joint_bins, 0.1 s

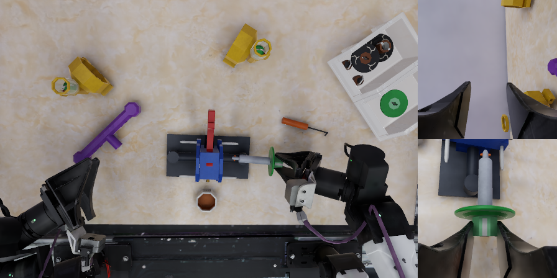R joints 5 78 39 -24 -57 -77, 265 -158 92, 17 86 -49, 96 -4 26, 28. L joints 18 52 21 11 76 102, 281 234 203, 52 -85 -11, -19 1 -98, 45. Camera 401 23 783, -11 -3 -99, 0 -100 3

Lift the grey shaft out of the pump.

128 129 128 130 127 127 0 128 128 128 128 128 128 128
